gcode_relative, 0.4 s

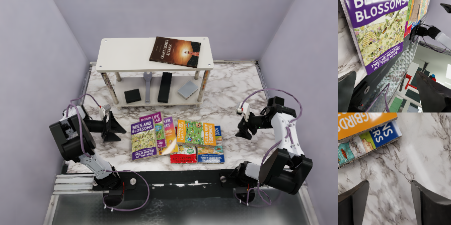R 216 -304 123, 30 59 -75, 89 -46 -1, 64. L 207 271 108, 13 -86 -48, 9 -48 87, 86. Camera -146 52 945, 49 -2 -87, -3 -100 0

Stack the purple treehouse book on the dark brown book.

T1 G91 G1 X0.0 Y0.0 Z0.0 A0.0 B0.0 C0.0 S64.6
T2 G91 G1 X-8.1 Y-4.3 Z-10.9 A-2.4 B0.0 C-2.4 S87.0
